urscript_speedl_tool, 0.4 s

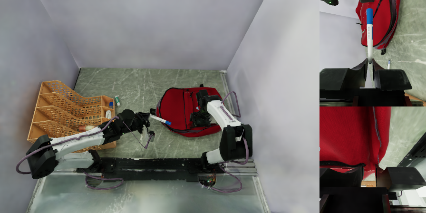R 217 872 408, -1 100 -1, 6 -1 -100, 30. L -39 784 415, 77 43 48, -21 87 -45, 14. Camera 960, 3 85 52, 100 -3 0

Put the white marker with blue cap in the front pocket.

speedl(in_tool([-0.007, -0.058, -0.098, 0.01, 0.25, -0.51]), a=5) # right
rq_move(192) # right
speedl(in_tool([0.000, 0.000, 0.000, 0.00, 0.00, 0.00]), a=5) # left
rq_move(255) # left
